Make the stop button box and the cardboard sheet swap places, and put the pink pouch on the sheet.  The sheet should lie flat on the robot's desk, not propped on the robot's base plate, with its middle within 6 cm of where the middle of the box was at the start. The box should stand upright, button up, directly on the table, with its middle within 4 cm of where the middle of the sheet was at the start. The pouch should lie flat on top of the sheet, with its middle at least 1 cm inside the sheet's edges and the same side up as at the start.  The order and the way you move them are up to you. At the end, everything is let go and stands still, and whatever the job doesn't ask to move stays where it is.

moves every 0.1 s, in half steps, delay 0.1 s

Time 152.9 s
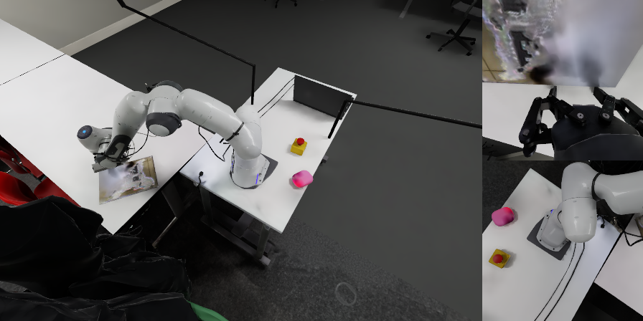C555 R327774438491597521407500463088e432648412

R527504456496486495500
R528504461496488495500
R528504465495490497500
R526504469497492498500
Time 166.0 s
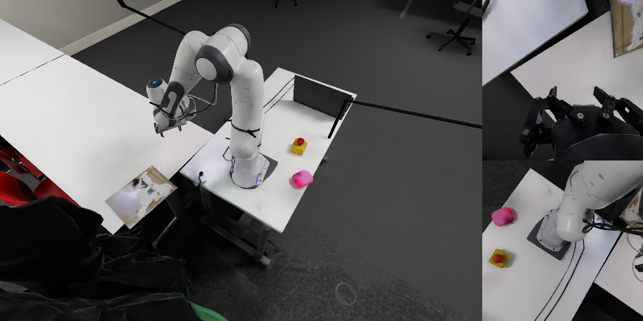C555 R410742465496600509410500457088e489600420

R575462534495512501500
R585462542493514500500
R571464534495512501500
R573464535495512501500
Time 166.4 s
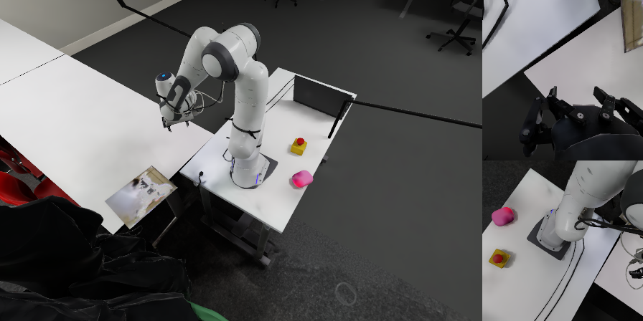C555 R419740472497600507407500462088e495599421

R576464532495512501500
R587466538496512500500
R572468532497510501500
R575470531497510501500
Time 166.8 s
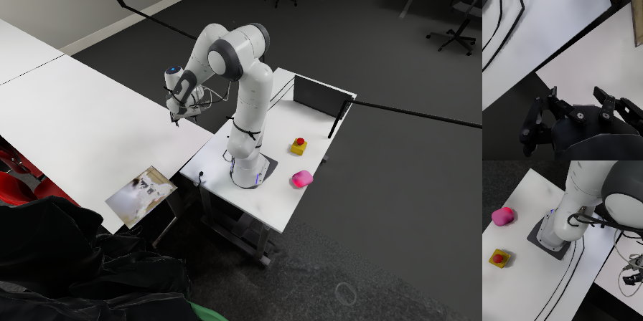C555 R429738479498600506406500467088e501598420

R579470532495510501500
R589470535495512501500
R574472528496510502500
R575472527496510502500
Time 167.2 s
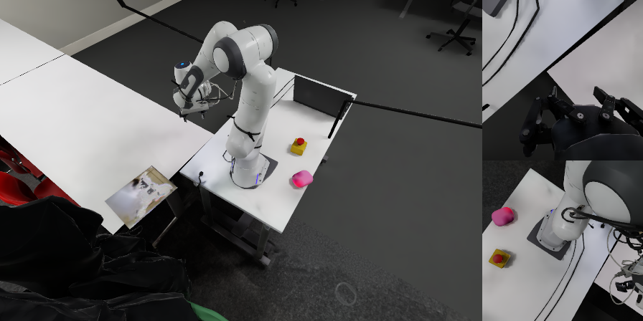C555 R440736485499600504404500472088e506598420

R579474524496510502500
R588474528497512501500
R574476521497510501500e563502482
R576474521496512502500e566502479
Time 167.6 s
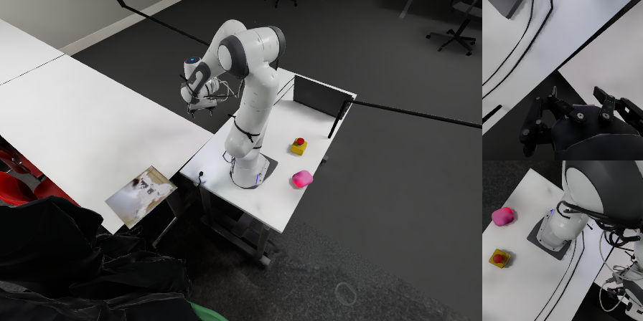C555 R451735491500600504403501476088e511598419

R578474517496512502500
R585474519495514504500
R567476513497510505500
R573478511497512505500
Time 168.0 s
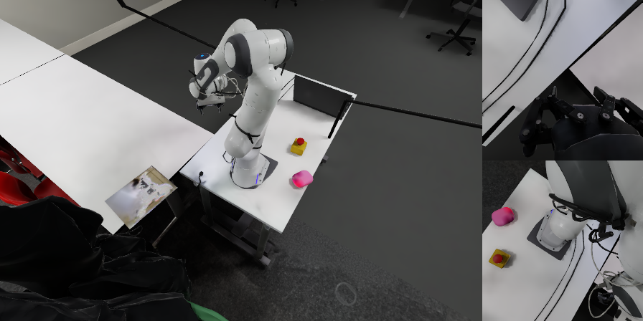C555 R462734495501600503402501482088e516598418

R580478511498512503500
R590478513496514502500
R575478508498512503500
R576478506498512503500
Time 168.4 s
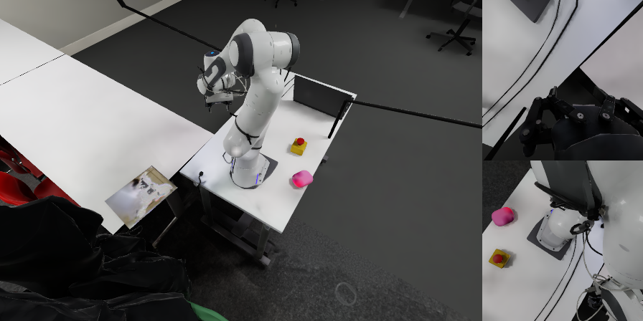C555 R474734499502600502401502487088e520598417

R580478504498514503500
R590478506498516503500
R573480502498512503500
R575480499499512506500
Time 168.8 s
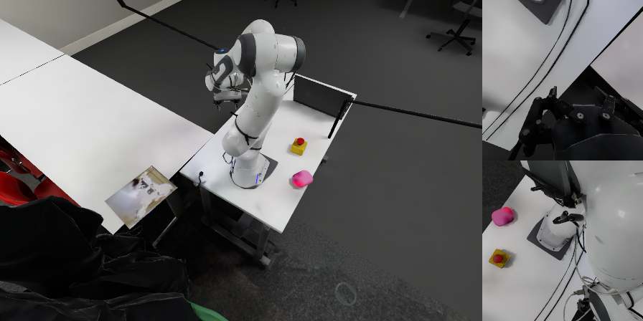C555 R485733501502600501400502494088e523599414

R579480497500514504500
R591480497500516504500
R573480495500514504500
R575480492499514506500
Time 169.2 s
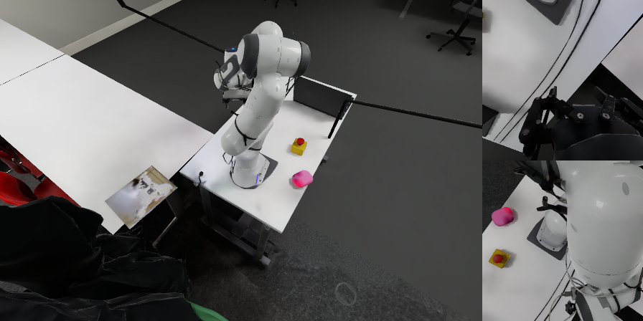C555 R498732503503600500400503500088e526599411

R577480488500514504500
R589482488500516504500
R572482490501514505500
R573482484501514505500
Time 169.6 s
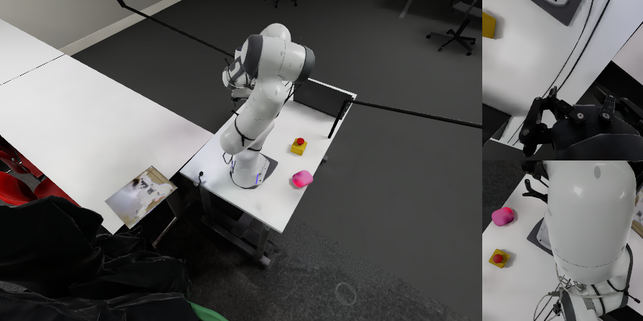C555 R510732503503600500400503507088e529600408

R575484480501516505500
R587484476500518504500
R569484479501514505500
R570486473501514505500e537518443
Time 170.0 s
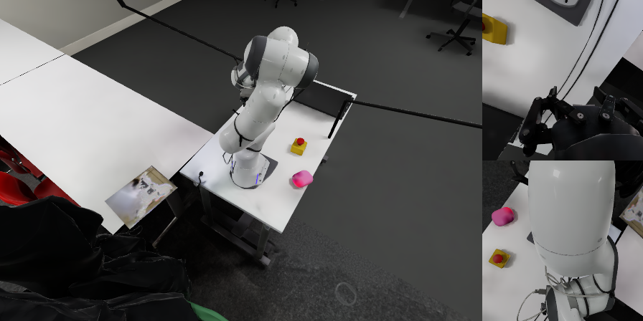C555 R522731502503600500401503514088e531601404

R573486469501516505500
R581488463501518505500
R564486468501516505500
R562488463501516505500
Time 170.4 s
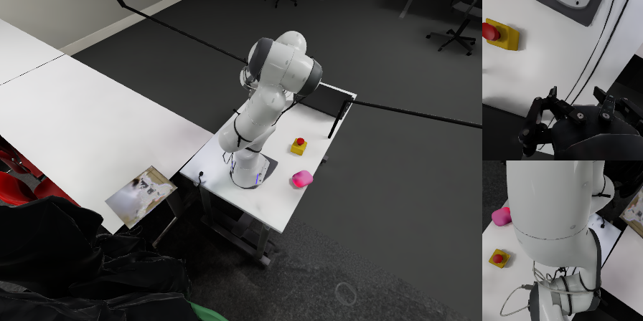C555 R534731498503600499402503521088e533602400

R564490457501516505500
R573492449501518505500
R557492455503516507500
R554492449503516507500
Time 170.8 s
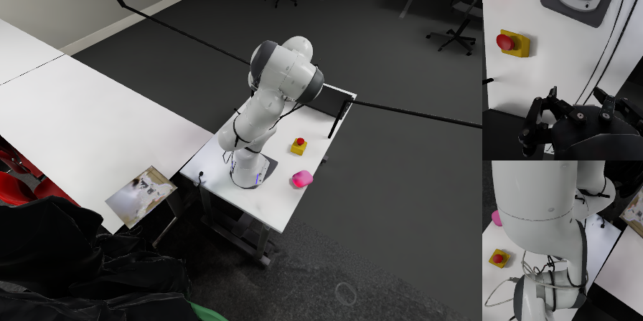C555 R545731493503600499404503529088e534603395

R553494443504516505500
R560494436504518505500
R547494446504514505500
R545494441503514507500
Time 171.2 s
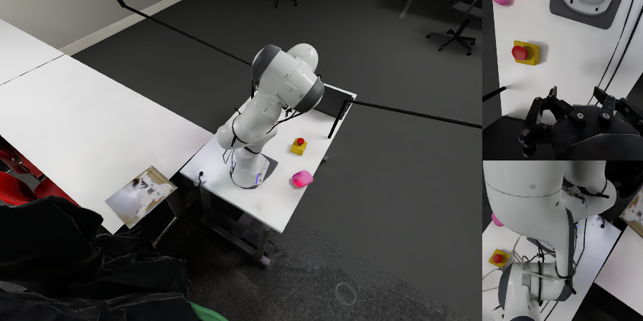C555 R554732486503600499407503536088e534604389

R546496436503514507500e506532417
R552498429504516505500e501534414
R540496442504514505500
R541496440506514506500
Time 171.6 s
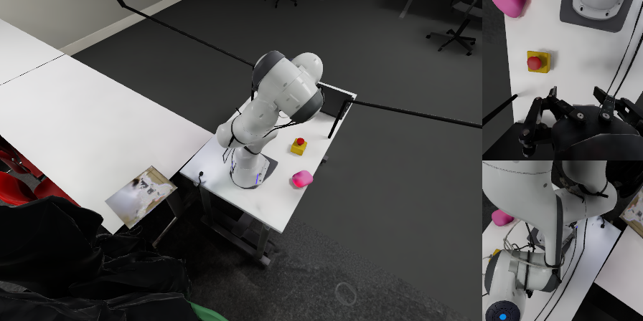C555 R563733477502600498410503542088e533606382

R543496437504516505500
R551500428504518505500
R540498442504514505500
R538506446505512503500
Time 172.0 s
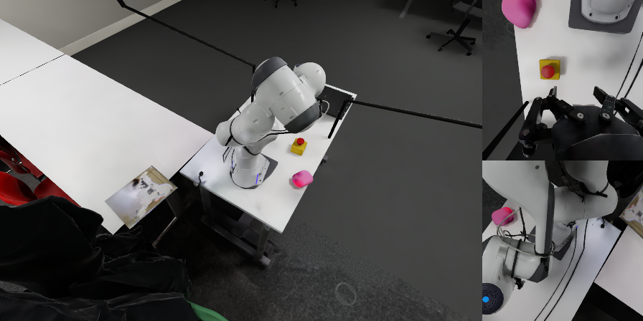C555 R571734468502600498413503549088e531608376

R536512449505510503500
R536516452505510503500e501522461
R531514460505510503500e503520464
R526516473506508501500
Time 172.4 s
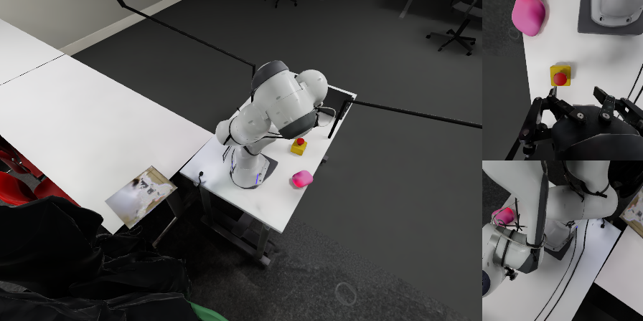C555 R576737460501600497415503553088e530609373

R523514486508506502500
R521514492506504501500
R520514494506504501500
R519514495
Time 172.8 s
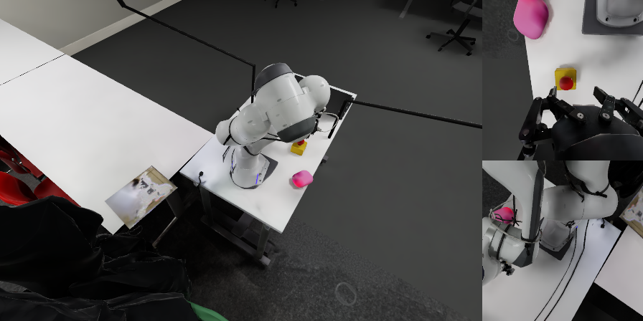C555 R579740457500600498416501555088e531610372

R518514497
R517514499
R519514500
R519510500e516506500
